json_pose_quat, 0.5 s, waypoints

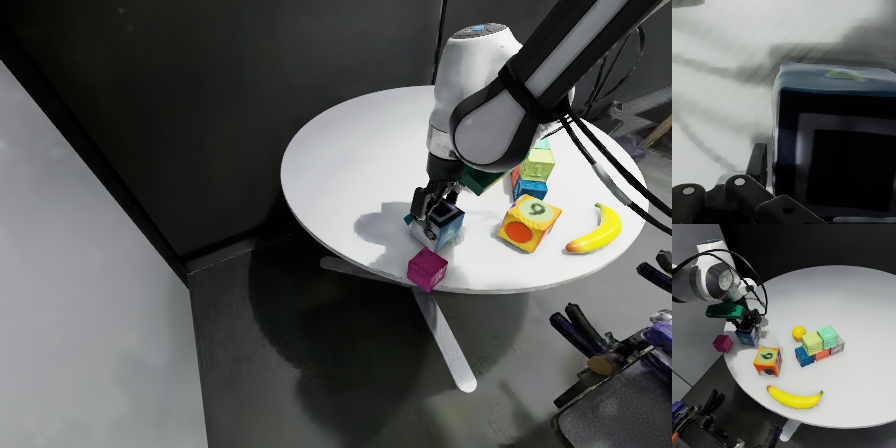R 561 159 61, 0 0 -100, -23 97 0, 88. Camera 217 516 524, 66 -24 -71, -42 -90 -8
{"arm": {"position": [0.561, 0.159, 0.061], "rotation": [0.001, 0.116, -0.993, 0.001], "gripper": 0.088}}

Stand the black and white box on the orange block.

{"arm": {"position": [0.559, 0.159, 0.063], "rotation": [0.000, 0.112, -0.994, 0.002]}}
